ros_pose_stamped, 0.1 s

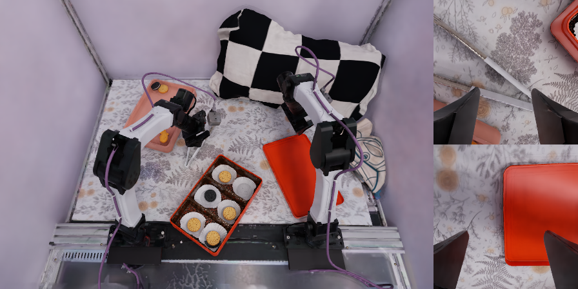R 413 -281 122, 14 -48 -87, -95 -30 1, 89. L 357 99 101, 14 -54 -83, -98 -20 -3, 58. Camera -180 6 971, 50 2 -86, 1 -100 -2
right_pose: {position: {x: 0.4134, y: -0.2811, z: 0.1224}, orientation: {x: 0.782, y: -0.569, z: 0.203, w: 0.156}}
right_gripper: {position: 0.0892}
left_pose: {position: {x: 0.3573, y: 0.0995, z: 0.1007}, orientation: {x: 0.737, y: -0.609, z: 0.236, w: 0.173}}
left_gripper: {position: 0.0576}

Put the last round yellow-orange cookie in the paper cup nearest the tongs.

right_pose: {position: {x: 0.4133, y: -0.2814, z: 0.1225}, orientation: {x: 0.782, y: -0.568, z: 0.203, w: 0.157}}
left_pose: {position: {x: 0.4003, y: 0.1062, z: 0.1156}, orientation: {x: 0.756, y: -0.566, z: 0.278, w: 0.176}}
left_gripper: {position: 0.0571}
